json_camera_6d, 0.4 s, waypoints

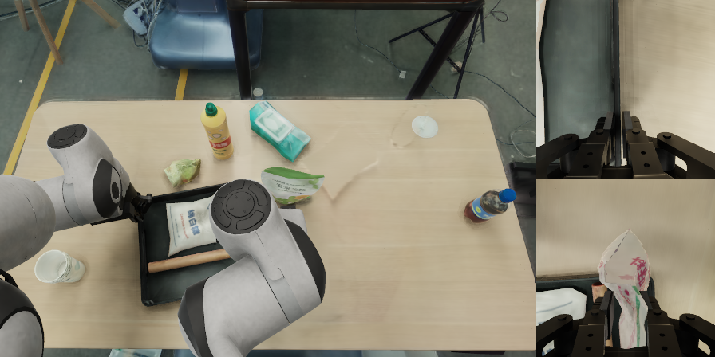R -23 152 691, 2 37 93, 12 92 -37, 20. L -338 97 886, 5 53 85, -98 18 -5, 6. Camera 893, -2 -38 -93
{"right": {"position": [-0.023, 0.152, 0.691], "rotation": [0.992, -0.122, 0.023, 0.122, 0.920, -0.373], "gripper": 0.020}, "left": {"position": [-0.338, 0.097, 0.886], "rotation": [0.184, 0.828, -0.530, -0.981, 0.184, -0.054], "gripper": 0.006}}

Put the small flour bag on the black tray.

{"right": {"position": [-0.101, 0.170, 0.696], "rotation": [0.983, -0.175, 0.053, 0.182, 0.908, -0.377], "gripper": 0.000}, "left": {"position": [-0.339, 0.097, 0.886], "rotation": [0.185, 0.829, -0.528, -0.981, 0.185, -0.054], "gripper": 0.000}}
